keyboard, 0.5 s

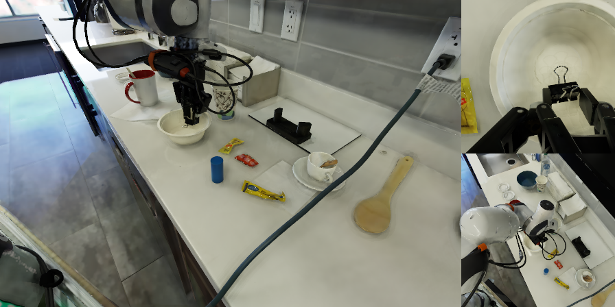R -115 338 573, -10 99 -8, -74 -2 68, 32. Camera 393, 0 64 77, 100 0 0

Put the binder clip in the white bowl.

> f13 x32
